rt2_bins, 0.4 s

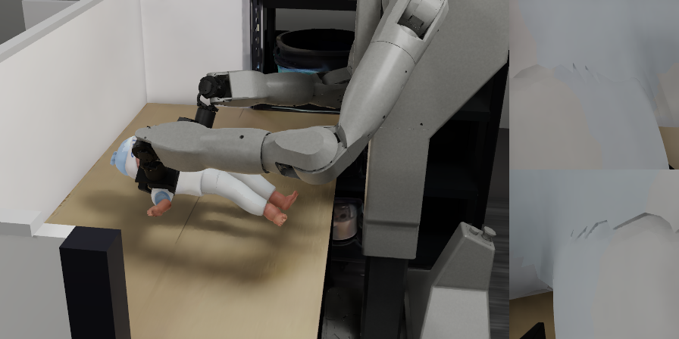R 588 27 144, 21 42 -88, 91 -42 2, 55. L 618 266 148, -1 -50 -87, -100 1 0, 53. Base. Camera 135 1895 1010, 13 -89 -43, -99 -14 0

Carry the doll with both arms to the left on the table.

0 142 210 123 128 127 160 209 111 211 121 130 128 160 218 128 128 128
